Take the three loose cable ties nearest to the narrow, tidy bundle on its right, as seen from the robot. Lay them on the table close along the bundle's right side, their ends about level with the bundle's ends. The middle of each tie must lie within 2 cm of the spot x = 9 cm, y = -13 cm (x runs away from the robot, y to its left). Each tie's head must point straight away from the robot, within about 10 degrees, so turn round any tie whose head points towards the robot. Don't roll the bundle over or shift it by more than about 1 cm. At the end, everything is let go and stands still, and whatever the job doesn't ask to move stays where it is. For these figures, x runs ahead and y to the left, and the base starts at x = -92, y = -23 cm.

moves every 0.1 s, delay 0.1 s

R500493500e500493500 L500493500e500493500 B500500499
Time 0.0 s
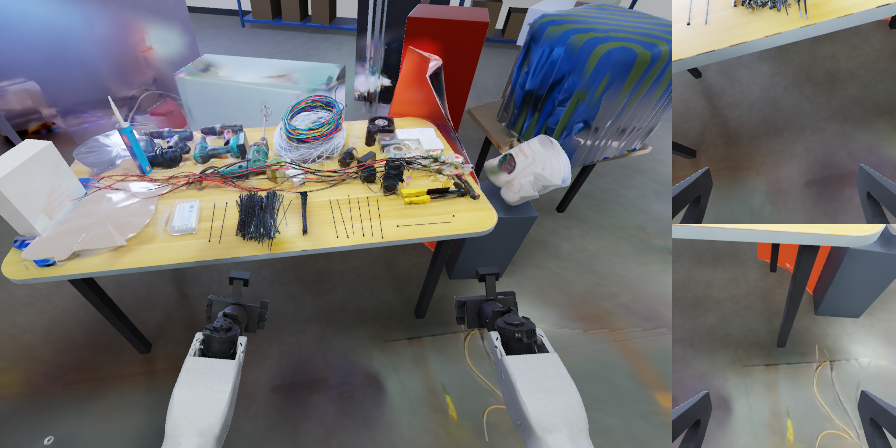C545 R586682366507562578599487502090e579652215 L440684365492562578599516497089e447652214 E500544

R500487499e500486499 L501489499e500486500
R500481499e500480499 L501483499e500480500
R500480499e500478499 L500480499e500478500
R500479499e499478499 L500479499e500478500
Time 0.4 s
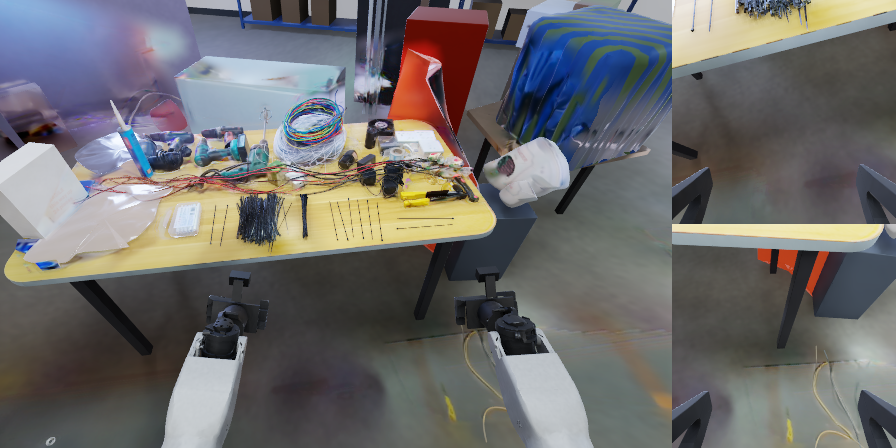C545 R588678366507562578599487502090e580649214 L442681365492562578599516497089e448649214 E500544

R500479499e500478499 L500479499e500478500
R500479499e500478499 L500480499e500478500
R501479499e500478499 L500480499e500478500
R500478499e500478499 L500480499e500478500
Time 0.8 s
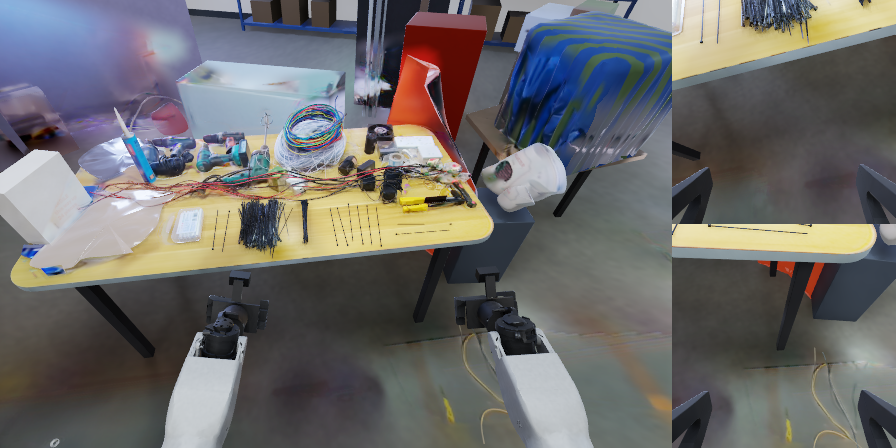C545 R585679366505562579599487504090e581650215 L439682362491562578599516499089e449650211 E500544

R500478499e500478499 L500479499e500477500
R500478499e500477499 L500479499e500477500
R500479499e500477499 L500479499e500477500
R500479499e500478499 L500478500e500478500
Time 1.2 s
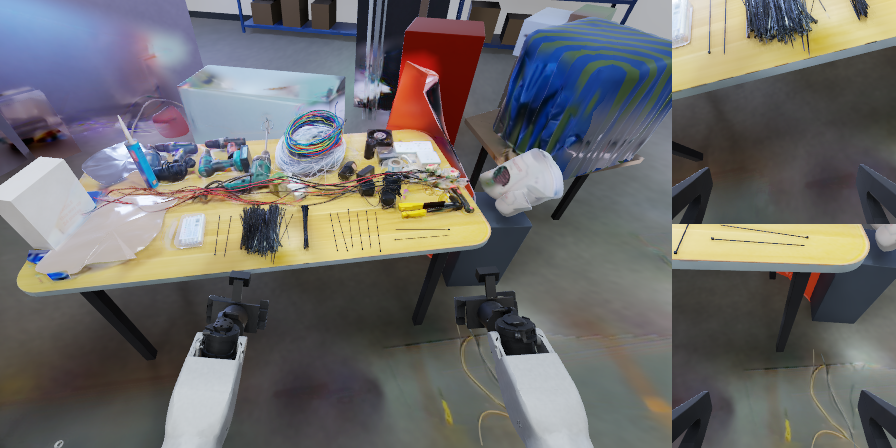C545 R591680366506562579599487503090e585651215 L445683364492562578599516497089e453651213 E500544

R500478499e499478500 L500478500e500478500
R500478499e500478500 L500479499e500478500
R500478500e500478500 L500478499e500478500
R501478500e500478500 L500478499e500478500
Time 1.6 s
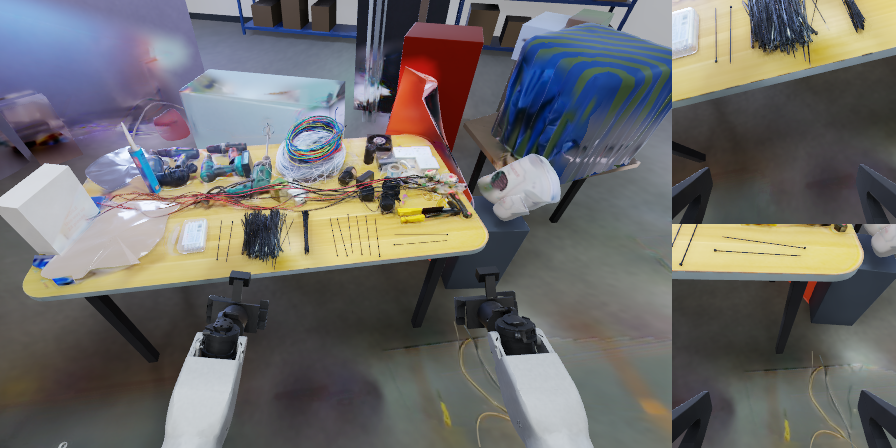C546 R588676362506562579599487503090e582647211 L442679360492562578599516498089e450647209 E500544

R500478500e500477500 L500479500e500477500
R500478499e500477499 L499479500e500477500
R500478499e500477499 L500479499e500477500
R500478499e500478500 L500478500e500478500
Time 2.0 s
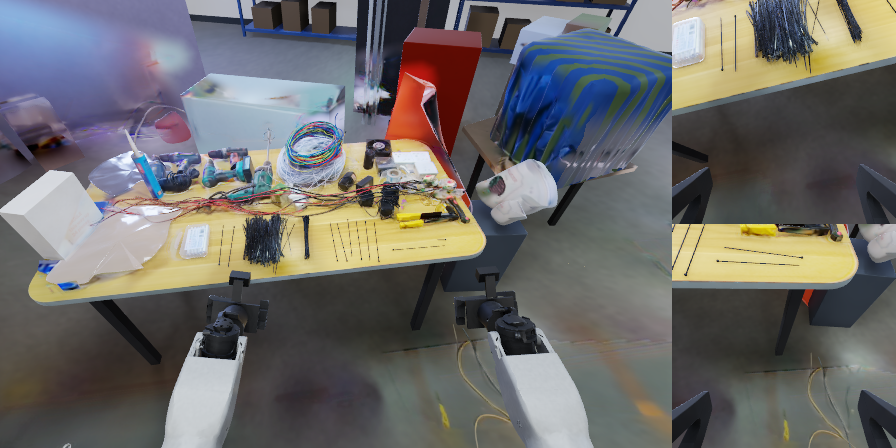C545 R586680365507562578599487501090e578651214 L440682365493562578599516496089e446651213 E500544

R500478500e500478500 L500478499e500478500
R500478500e500478500 L500478499e500478500
R500478500e499478500 L500478499e500478500
R500478499e499478500 L500479500e500478500
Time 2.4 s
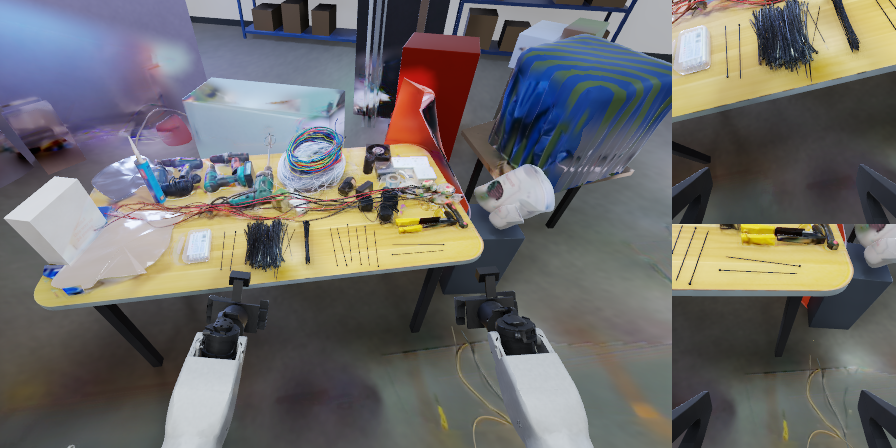C546 R587681367506562578599487502090e580652216 L441684366492562578599516497089e448652214 E500544

R500478499e500478499 L500479500e500478500
R501478500e500477500 L500479499e500477500
R501477500e500477500 L500478499e500477500
R500479500e500479500 L500479499e500479500
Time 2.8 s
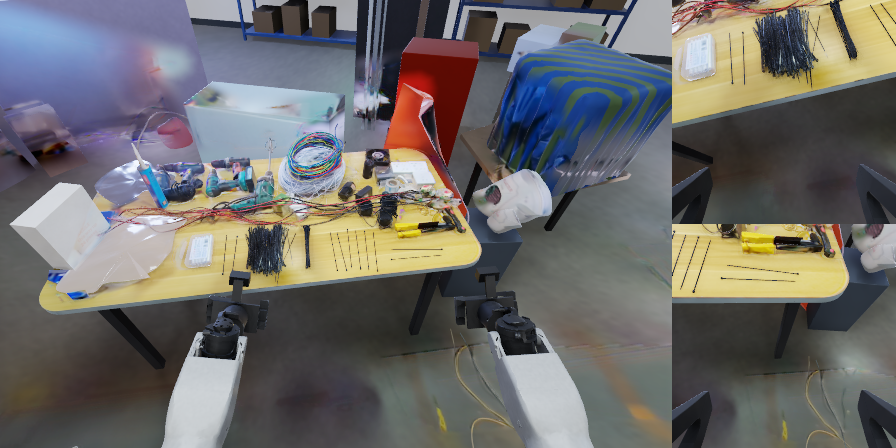C545 R590682367507562578599487502090e583653216 L444685366492562578599516497089e451653215 E500544

R500486500e500486500 L500487500e500486500
R501493500e500493500 L500494500e500493500
R501498499e500497499 Le500497500
Re500498499 Le500498500
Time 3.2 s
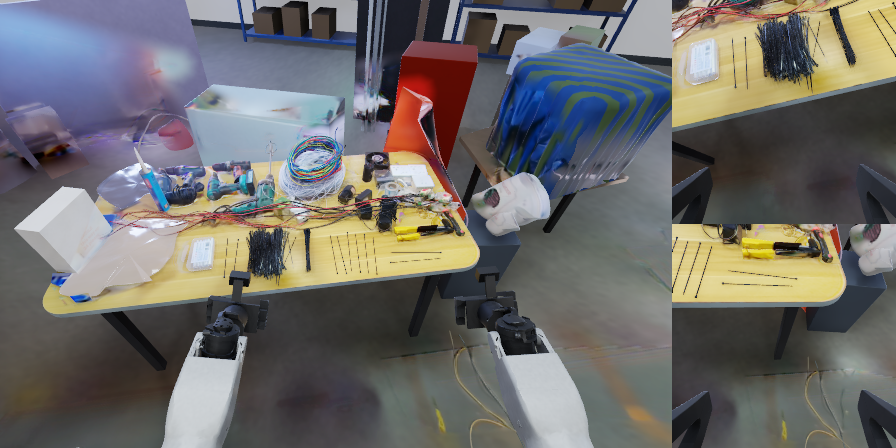C545 R587680364507562578599487501090e579652213 L441683363493562578599516496089e447651212 E500544

Re500499499 Le500499500
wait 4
B505500497
B510500495
B515500494
B518500493
B519500493
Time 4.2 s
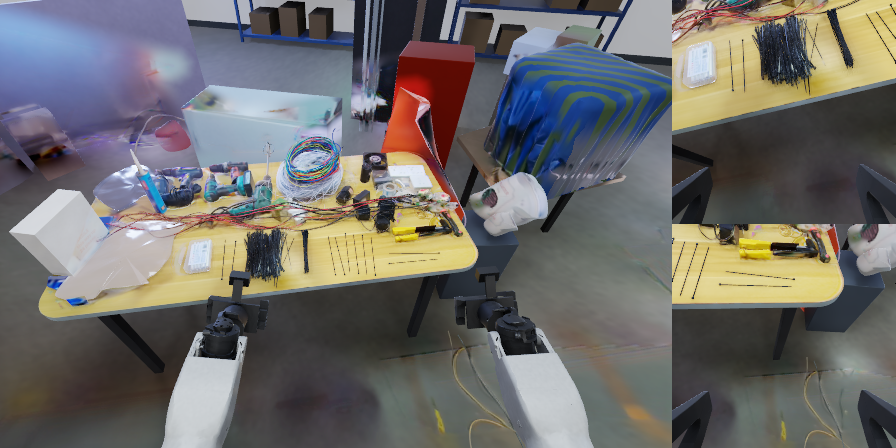C547 R587683362507562578599487502090e580654210 L441685360492562578599516497089e448654209 E500544

B519499493
B519499493
B519499493
B520499494
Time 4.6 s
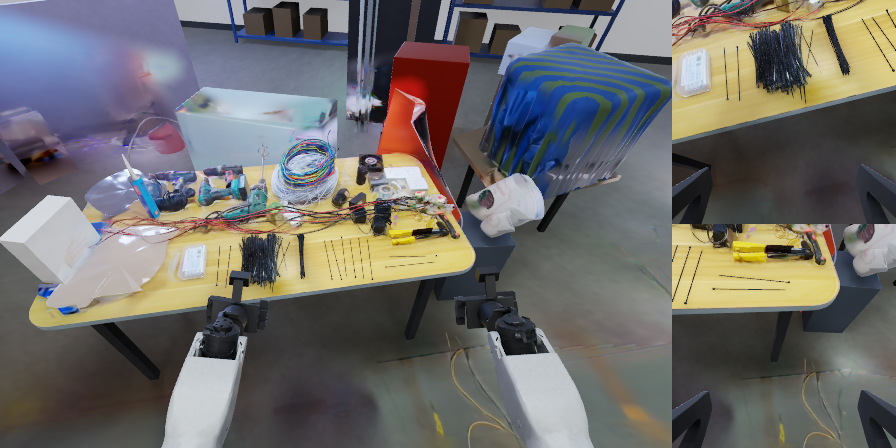C545 R587682364507562578599487502090e580653213 L441684364493562578599516496089e448653212 E500544

B520499493
B520499493
B519499493
B519499493
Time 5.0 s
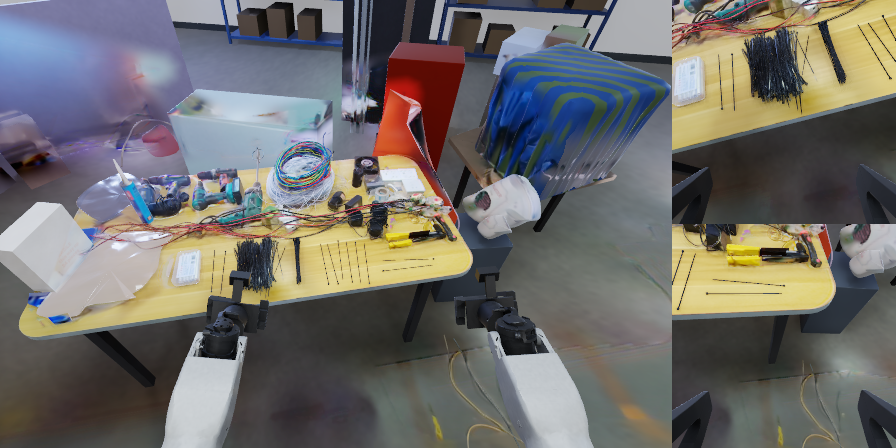C546 R584682364507562578599487502090e577653213 L438685363492562578599516497089e445653211 E500544

B519499493
B519498493
B519498493
B519498493
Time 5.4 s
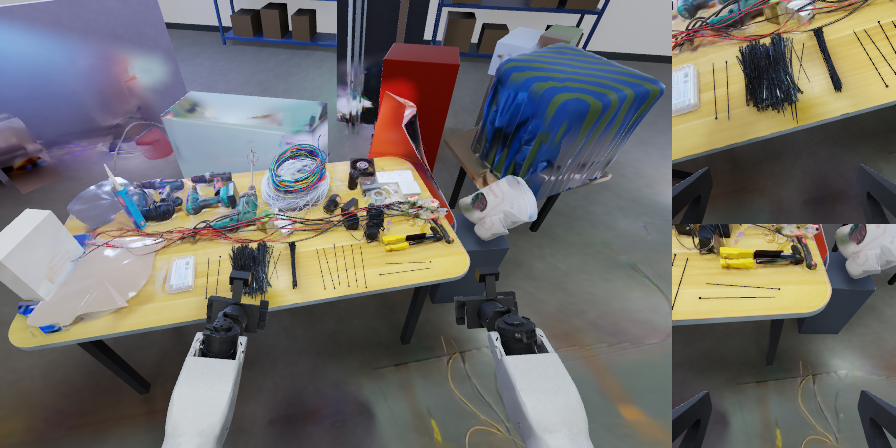C545 R587682367506562579599487503090e582653215 L441685364492562578599516498089e449653213 E500544

B520499493
B520499494
B520499494
B519499493
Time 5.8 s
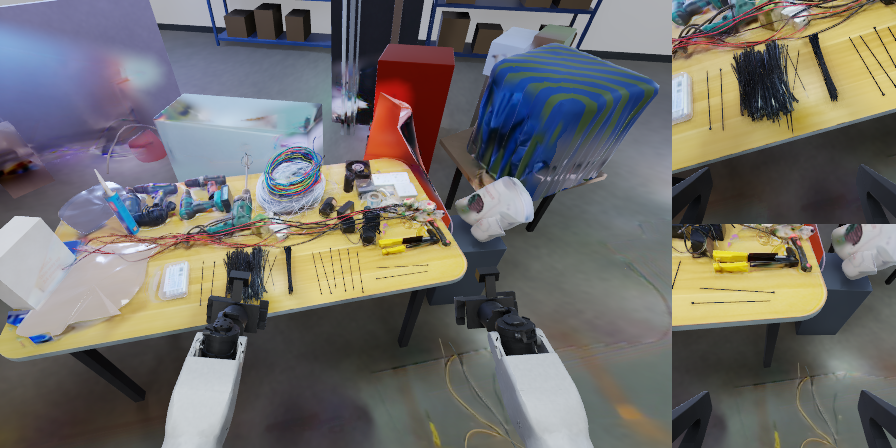C545 R588684368507562578599487501090e580655217 L442687368493562578599516496089e448655217 E500544

B519498493
B519498493
B519498493
B520499493
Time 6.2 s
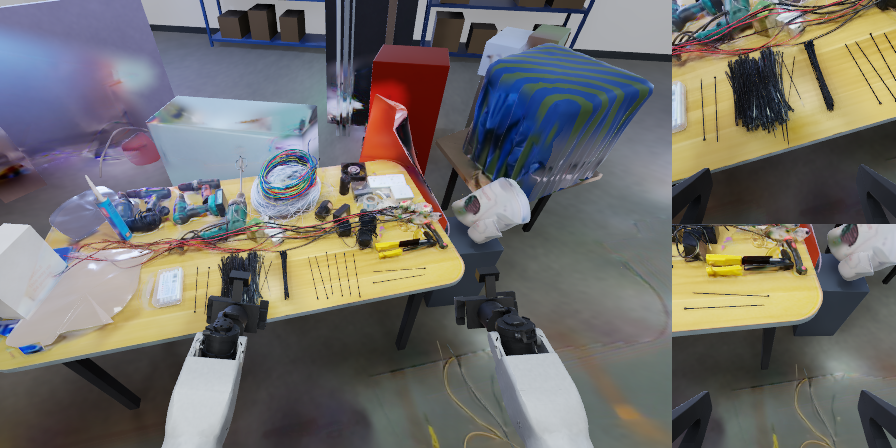C545 R588682367507562578599487502090e581653215 L442684365492562578599516497089e449653214 E500544

B520499493
B519499493
B519499493
B519499493
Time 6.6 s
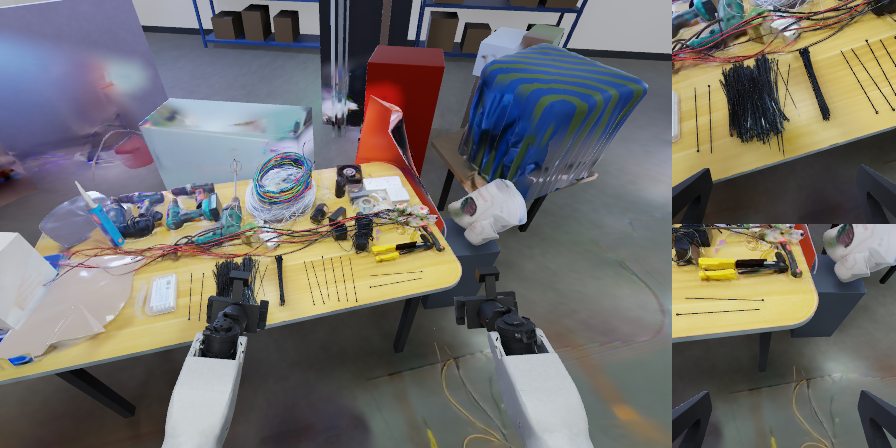C545 R586681364507562578599487502090e579652213 L440683363492562578599516497089e447652212 E500544

B519499493
B520499493
B520498494
B520498494
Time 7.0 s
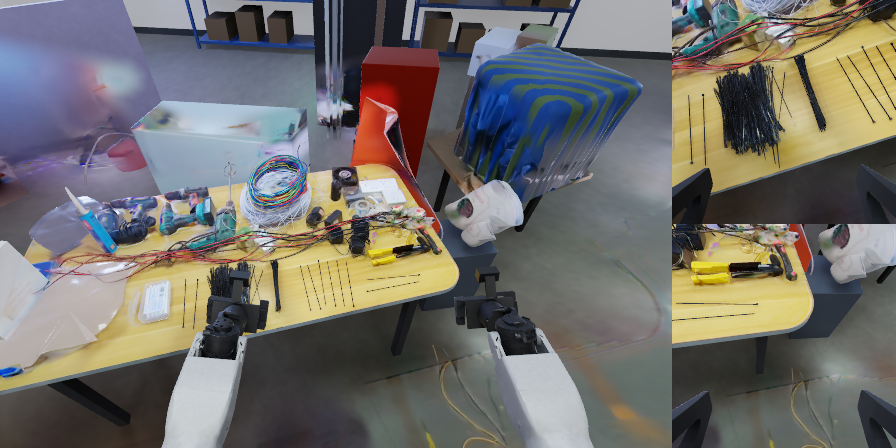C545 R589682369506562578599487502090e583654217 L443685367492562578599516497089e451653216 E500544

B519498494
B519499493
B519499493
B519499493
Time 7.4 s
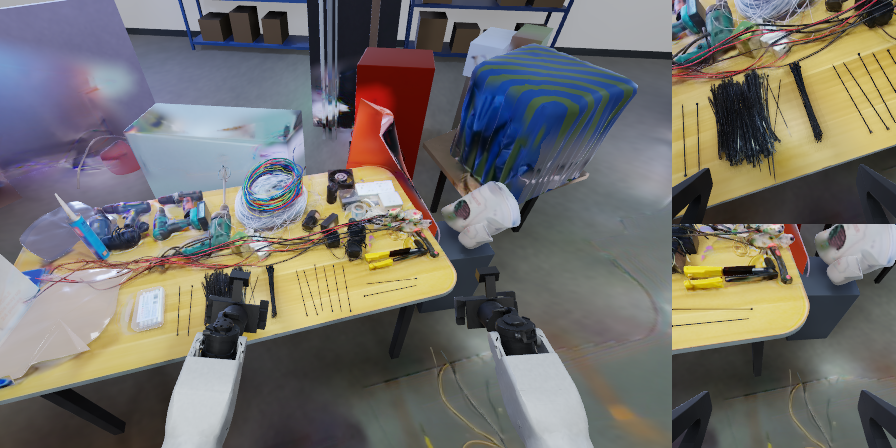C546 R584685362507562578599487502090e577656211 L438688362493562578599516497089e445656210 E500544

B520499493
B520499493
B520499493
B519499493
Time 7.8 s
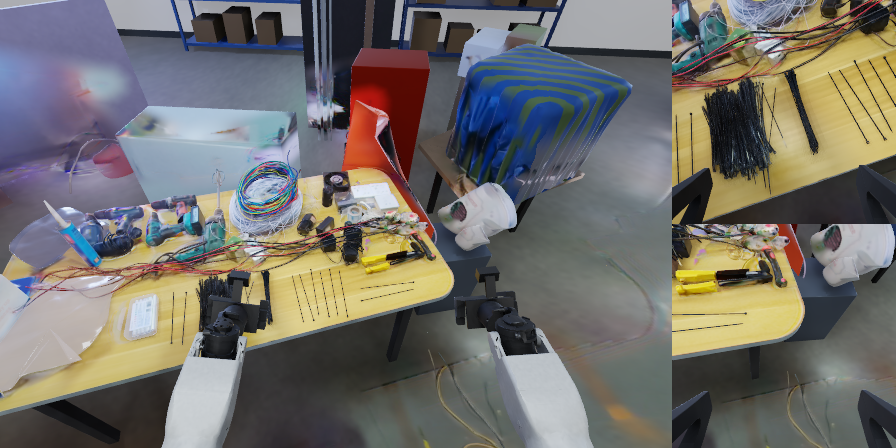C546 R588685364506562579599487503090e582656213 L442687362492562578599516498089e450656211 E500544

B519498493
B519498493
B519498493
B519499493
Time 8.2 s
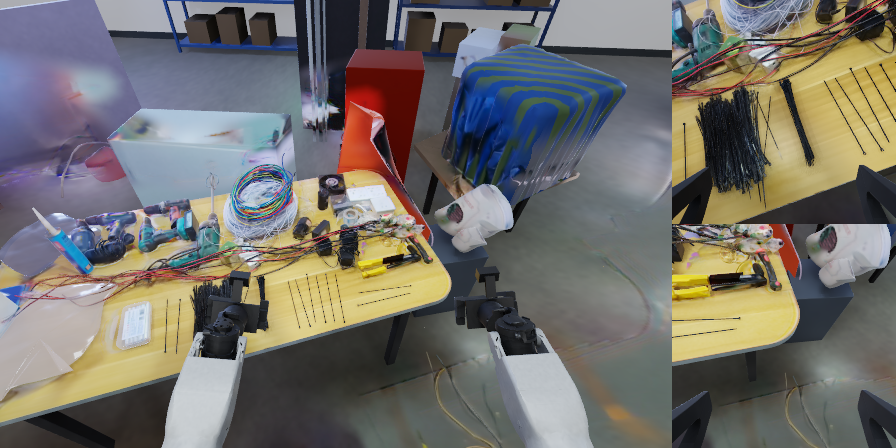C546 R588677363507562578599487502090e581648212 L442680362492562578599516497089e449648211 E500544

B520499493
B520499493
B520499493
B520499493
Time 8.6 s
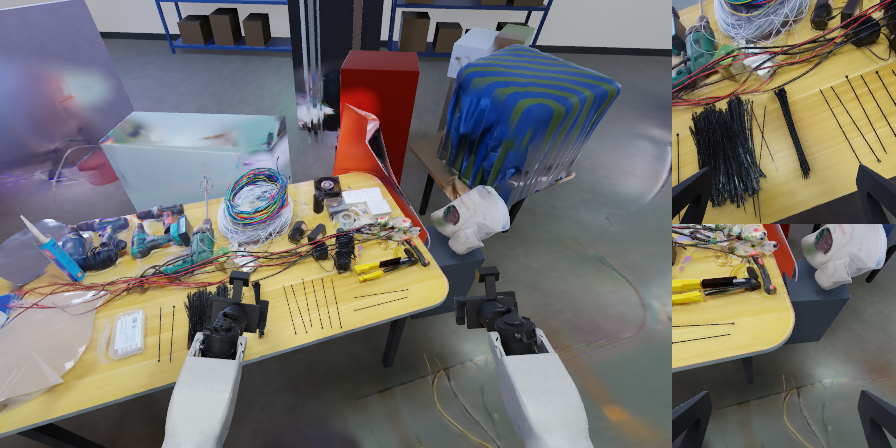C545 R589683366507562578599487502090e581654215 L443685365493562578599516496089e449654214 E500544

B519499493
B519499493
B519498493
B519498493
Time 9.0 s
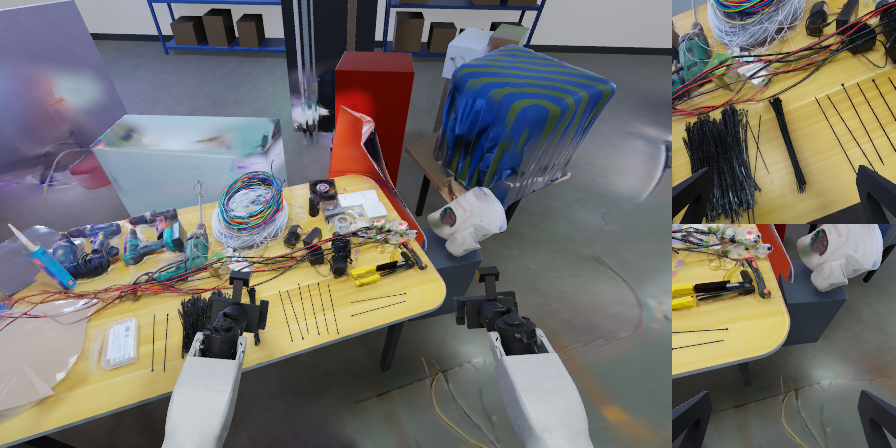C546 R586683360507562578599487501090e578654209 L440685360493562578599516496089e446654209 E500544

B519498493
B519499494
B520499493
B520499493
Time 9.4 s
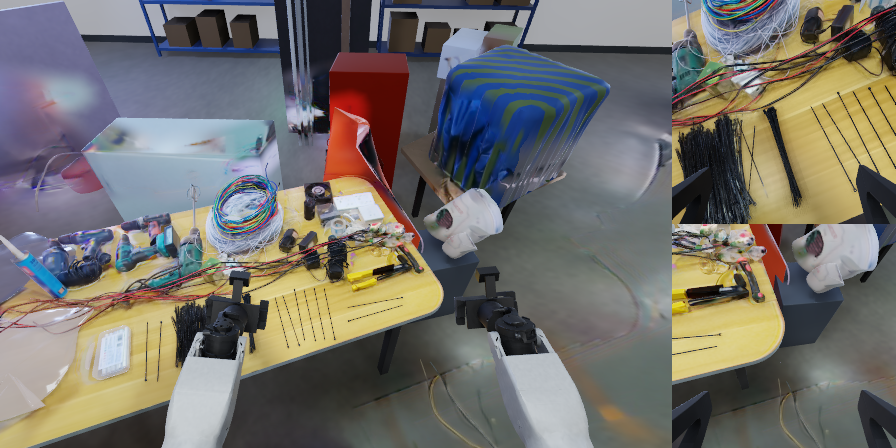C545 R586683364507562578599487502090e578654213 L440686363493562578599516496089e446654212 E500544

B520499493
B520499493
B519499493
B519499493
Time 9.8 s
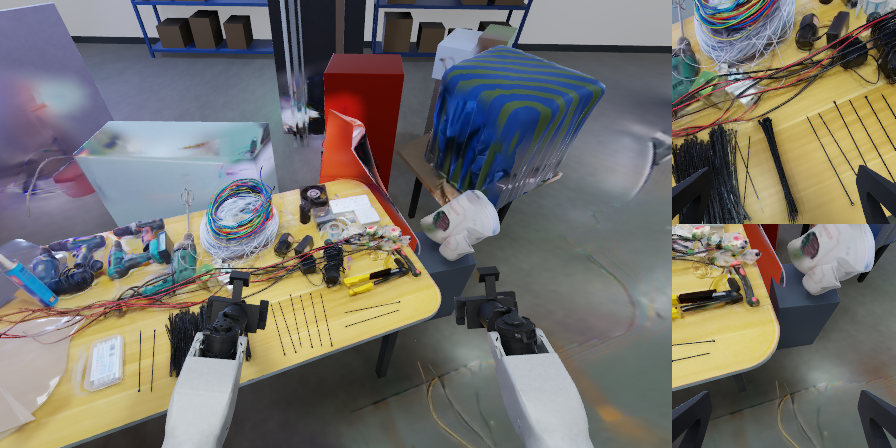C546 R588683364507562578599487501090e580654212 L442686363493562578599516496089e448654212 E500544

B519499493
B519499494
B520498494
B520498493
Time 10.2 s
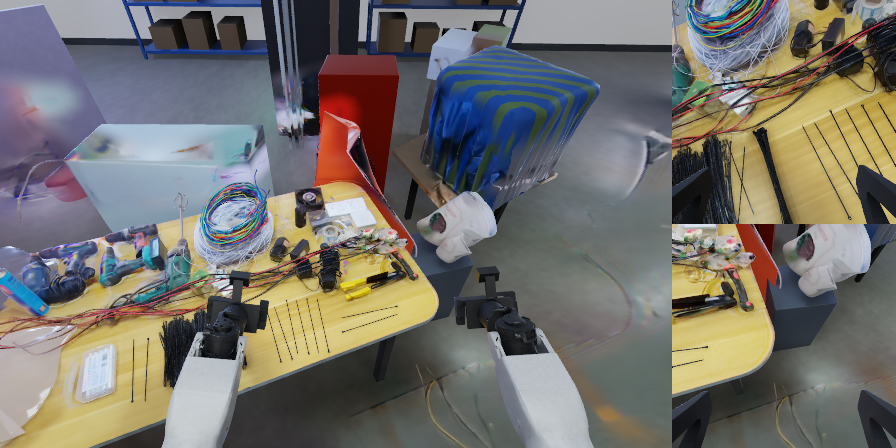C545 R587681369507562578599487502090e580652218 L441683368492562578599516497089e448652217 E500544

B520498493
B520499493
B519499493
B519499493
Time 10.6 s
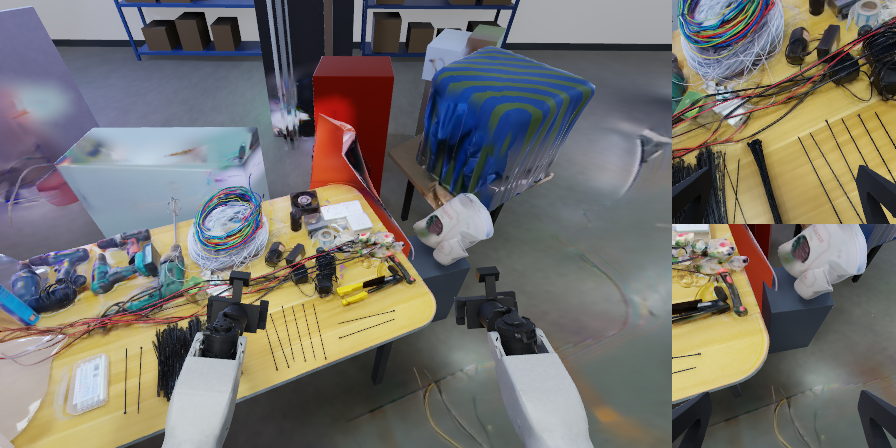C546 R588684363507562578599487502090e581655211 L442686362492562578599516497089e449655210 E500544

B519499493
B519499493
B520499493
B520499493
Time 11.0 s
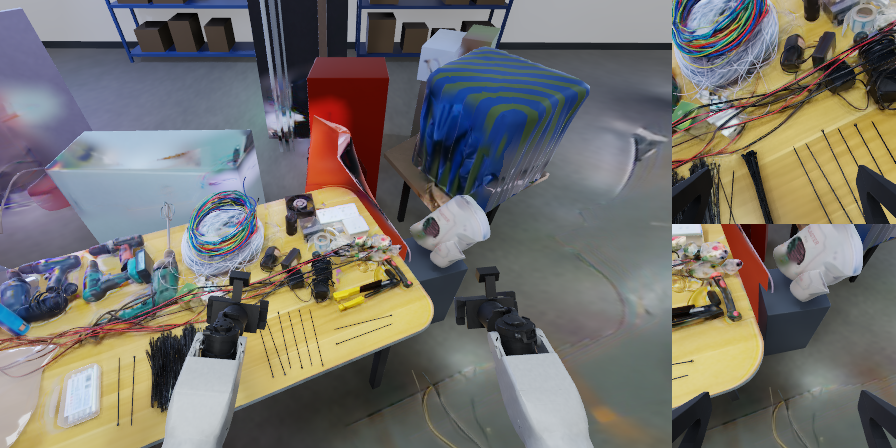C545 R588682364507562578599487501090e580653213 L442685364493562578599516496089e448653213 E500544

B520499493
B520499493
B519499493
B519499493
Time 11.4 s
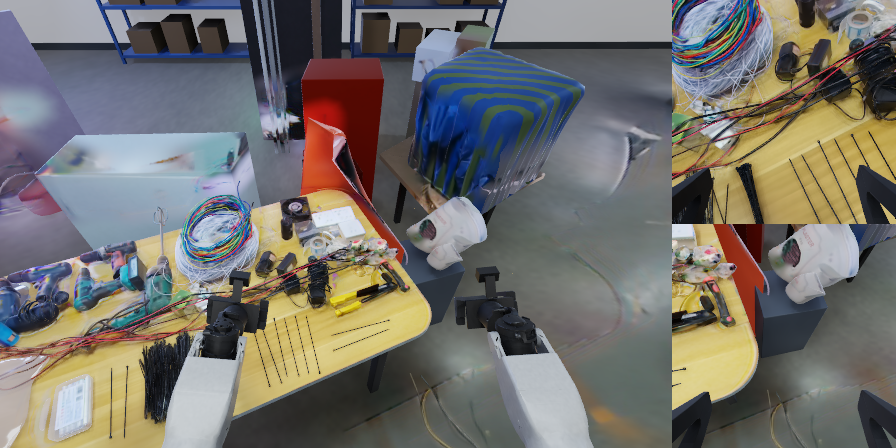C545 R587681362508562578599487501090e579652211 L441683363493562578599516496089e447652212 E500544

B519498493
B519498493
B520498494
B520499494
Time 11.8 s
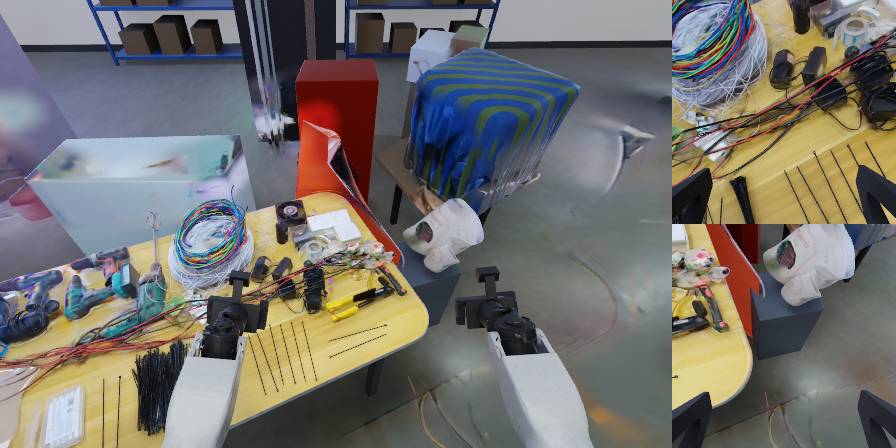C545 R589681364507562578599487502090e582652213 L443684364493562578599516497089e450652212 E500544

B520499493
B520499493
B519499493
B519499493
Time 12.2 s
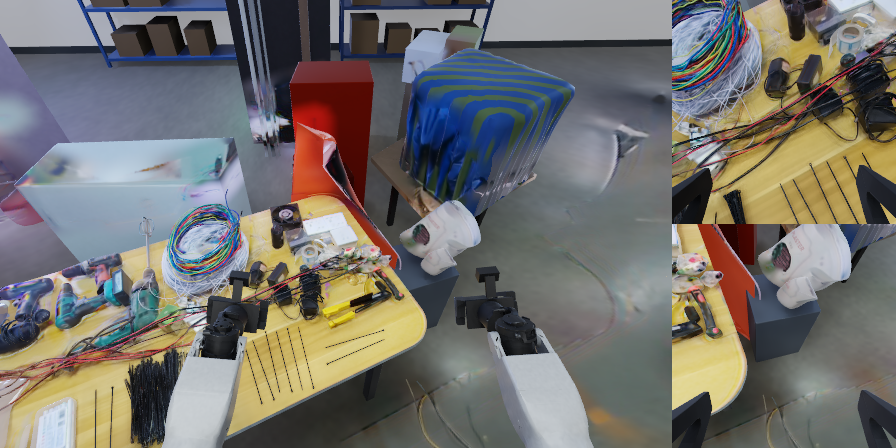C545 R590681364507562578599487501090e581652213 L444684364493562578599516496089e449652213 E500544

B519499493
B519499493
B520499493
B520499493
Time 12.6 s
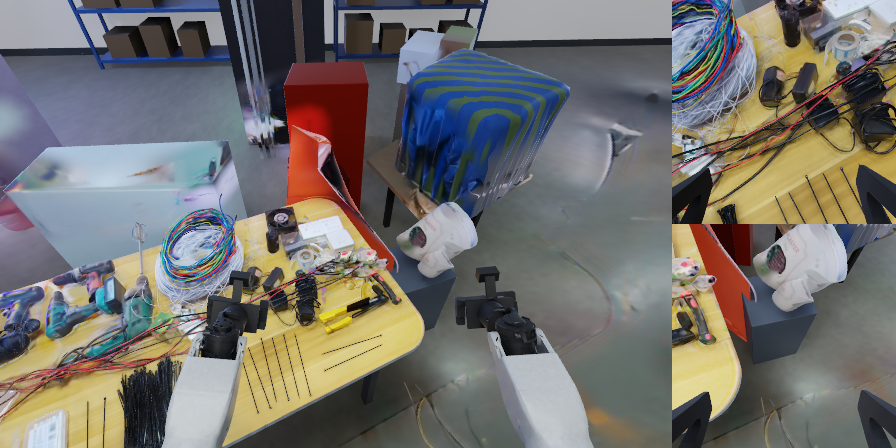C545 R586683363507562578599487501090e578655212 L440686363493562578599516496089e446655212 E500544

B520499493
B520499493
B519499493
B519499493
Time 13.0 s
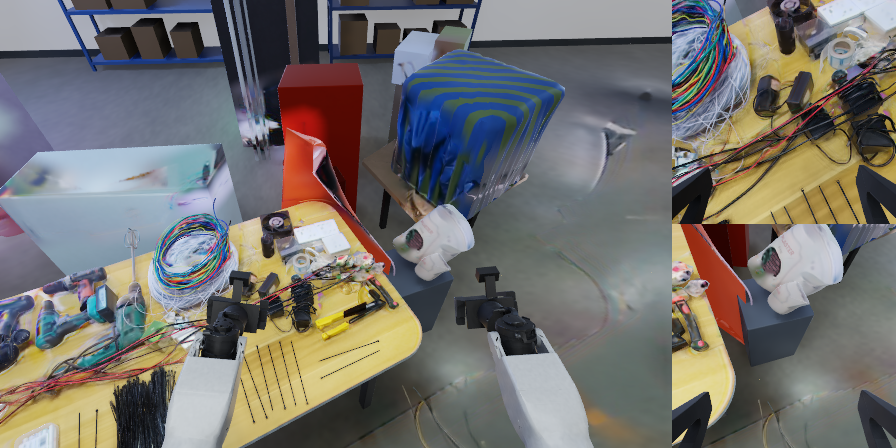C545 R590682364507562578599487502090e583653213 L444684363492562578599516497089e451653212 E500544

B519499493
B519499493
B520499493
B520499494
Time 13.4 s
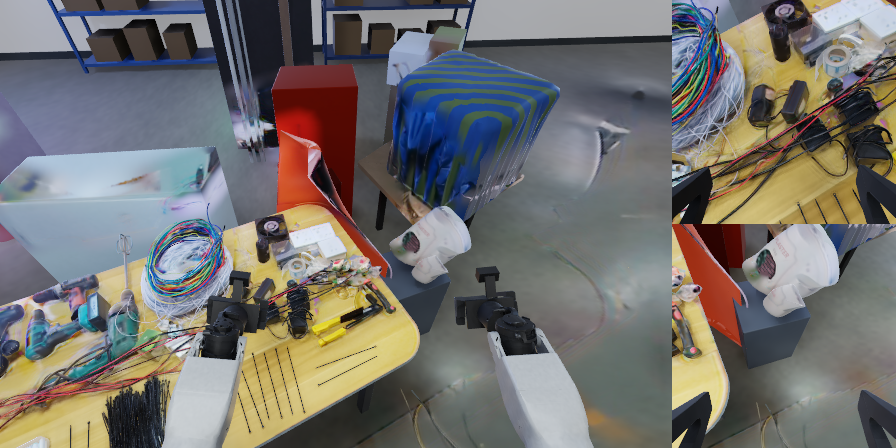C545 R589682365507562578599487502090e582653213 L443684363492562578599516497089e450653212 E500544

B520499493
B515499496
B510499497
B505499499
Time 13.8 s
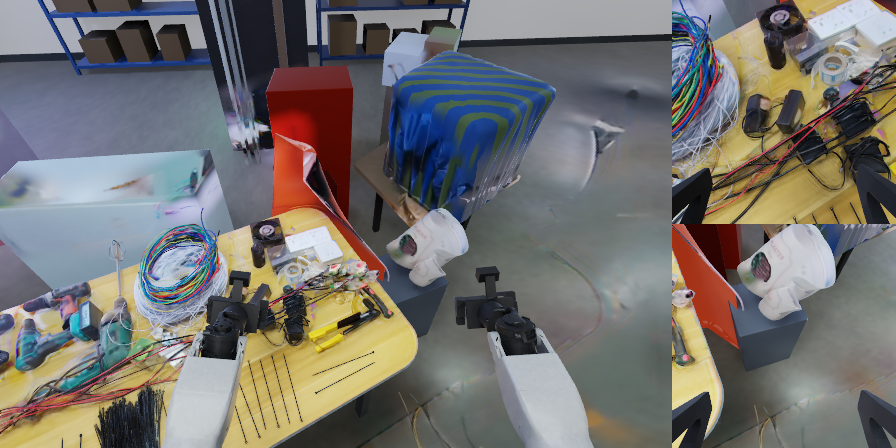C545 R589680366506562579599487503090e583651214 L443683363492562578599516498089e451651211 E500544

hold
hold
hold
L499504497493500499460
L498509495486500499460
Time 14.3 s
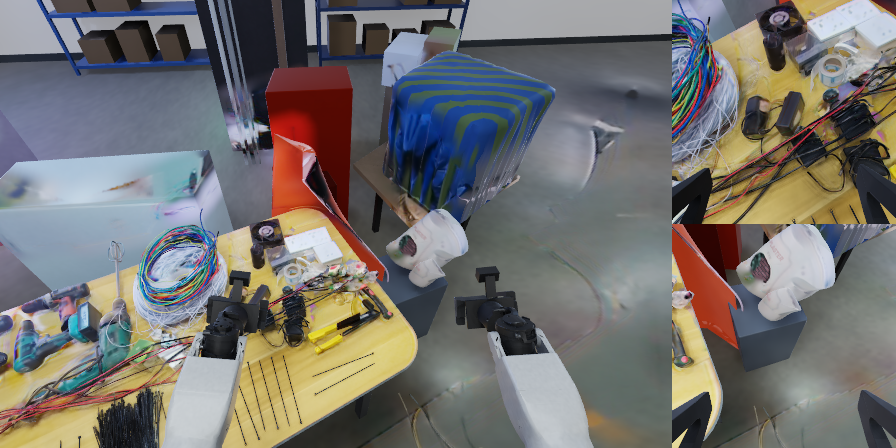C545 R588680365506562579599487503090e583651214 L443684362491564577599516498082e451651212 E500544

L497509494483500498460
L493507493484500499471
L487515482484500499486
L493505492489500500500
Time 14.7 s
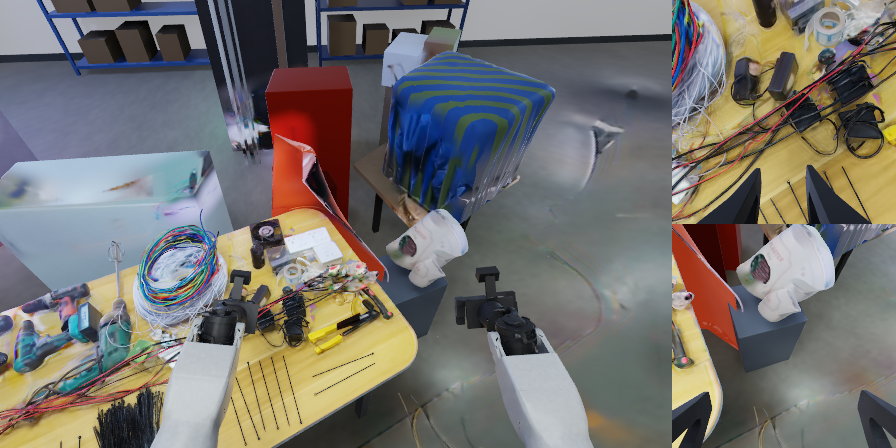C545 R589680365506561579599487503090e583651214 L443688360494578563599512495026e446650217 E500544

L487511483484500500500e372450529
L477518474477499501500e366438538
L472522466472499501500e365427546
L466529455467499501500e366416552
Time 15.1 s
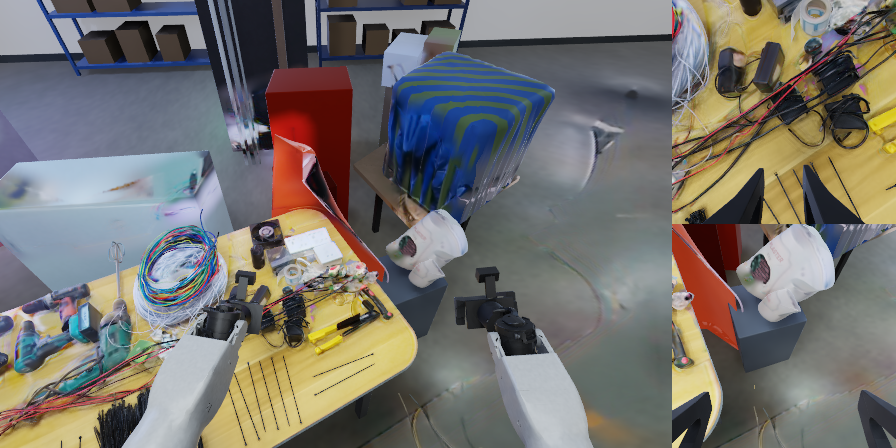C545 R589681365506561579599487503090e583651214 L446690359498581558599508492024e428645221 E500544

L459536445462498501500e372409555
L450540437458494501500e384408555
L441542432455490502500e397410554
L434542429454484501500e414418549
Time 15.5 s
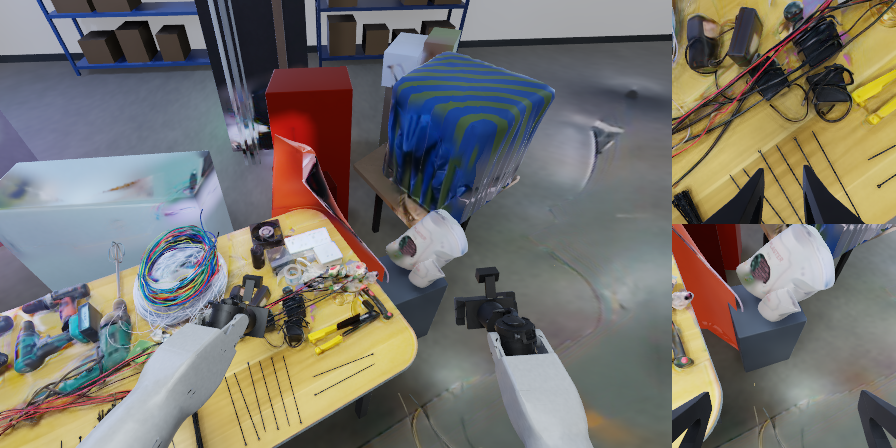C545 R589681365506561579599487503090e583651214 L450695354504590544599502487024e410636229 E500544

L429540429454479501500e431429542
L430538432461475501500e444441529
L436536436468472500500e454451517
L444532445476471501500e463461508
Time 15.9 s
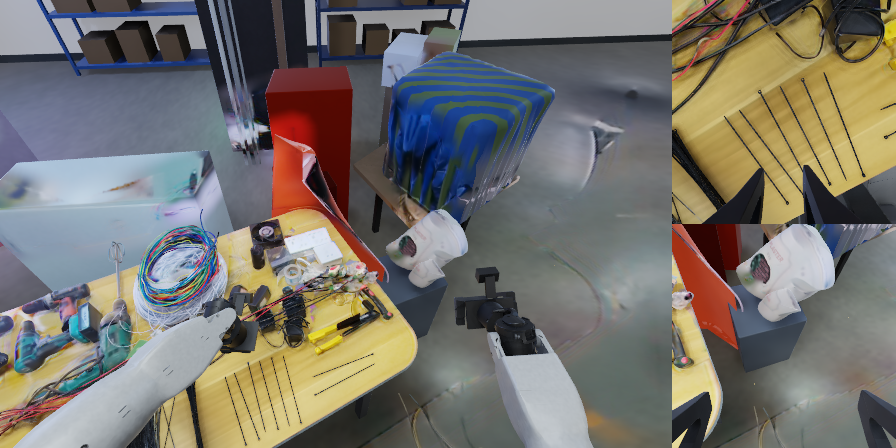C545 R589681365506561579599487503090e583651214 L443705341503598518600497498024e396623237 E500544

L453528455484472501500e472470502
L466523470491476502500e482481499
L479515488498483502500
L494511500501486501500
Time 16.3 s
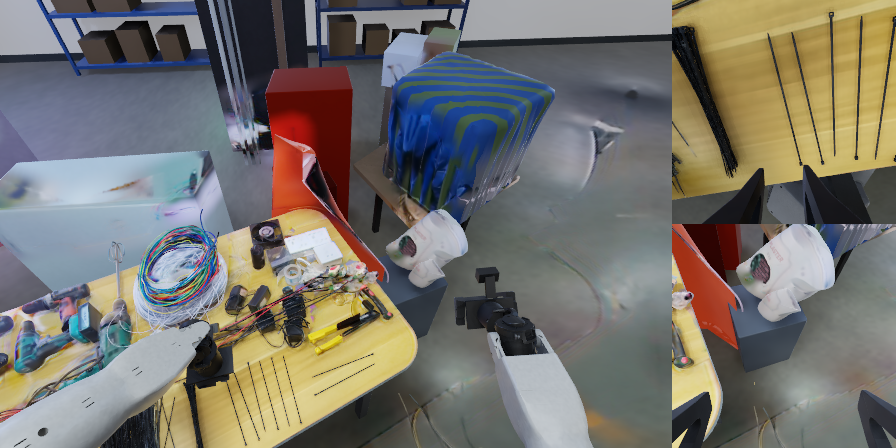C545 R589681365506561579599487503090e583651214 L427716325499600499595501531024e387615238 E500544

L505512500501487499500
L505514498500492499500e505502505
L502516495e503499506
L500512500
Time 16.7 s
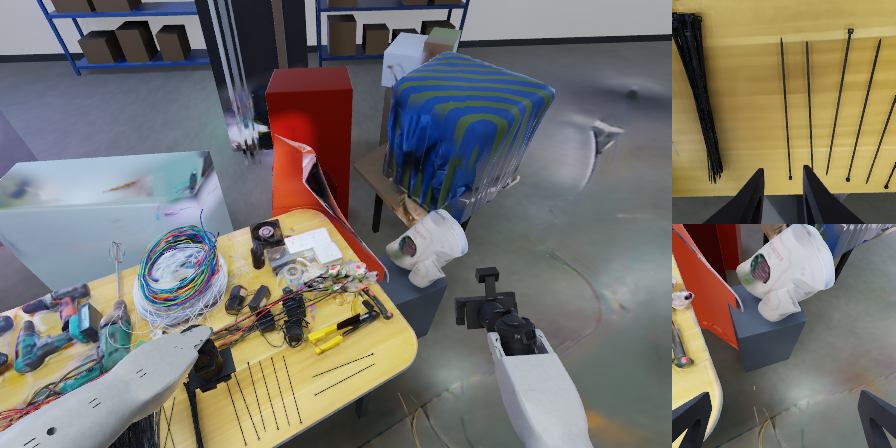C545 R589681365506561579599487503090e583651214 L429722324500600499590500544024e389617238 E500544

L498505508
L499502506
L500500502
L502499502
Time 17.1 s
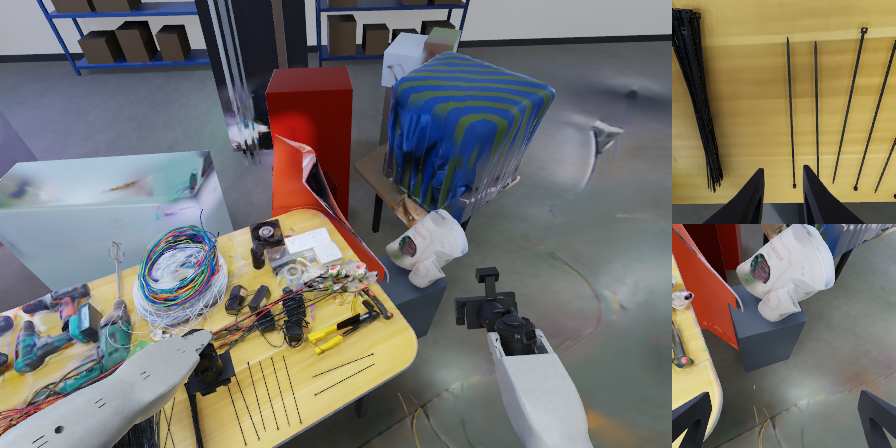C545 R589681365506561579599487503090e583651214 L427725325499600499589501545024e390617239 E500544

hold
hold
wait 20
L500505499
L500512500
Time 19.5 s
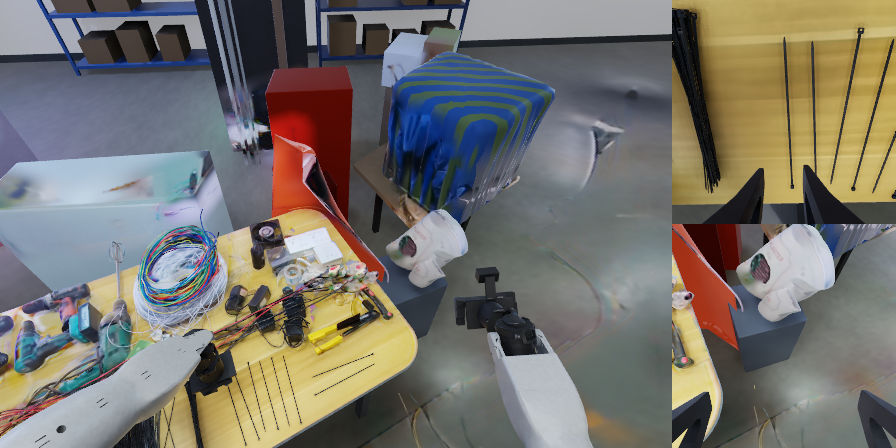C545 R589681365506561579599487503090e583651214 L428725326500600500589500545024e391618239 E500544

L500522500500498500500
L502529499499497500500
L503532499499497500500
L504532499
